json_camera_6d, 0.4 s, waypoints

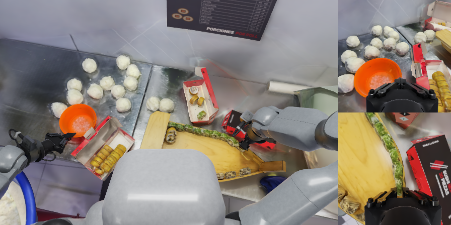R 300 140 1211, -5 37 93, 68 -67 31, 13. L -383 87 1188, 47 -28 84, 80 54 -27, 0. Camera 1253, -1 -43 -90
{"right": {"position": [0.300, 0.140, 1.211], "rotation": [-0.736, -0.642, 0.216, 0.675, -0.669, 0.310], "gripper": 0.013}, "left": {"position": [-0.383, 0.087, 1.188], "rotation": [0.382, -0.795, -0.472, 0.798, 0.541, -0.266], "gripper": 0.000}}

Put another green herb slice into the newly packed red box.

{"right": {"position": [0.299, 0.132, 1.195], "rotation": [-0.743, -0.637, 0.207, 0.666, -0.674, 0.318], "gripper": 0.011}, "left": {"position": [-0.383, 0.087, 1.188], "rotation": [0.383, -0.794, -0.472, 0.797, 0.542, -0.266], "gripper": 0.000}}
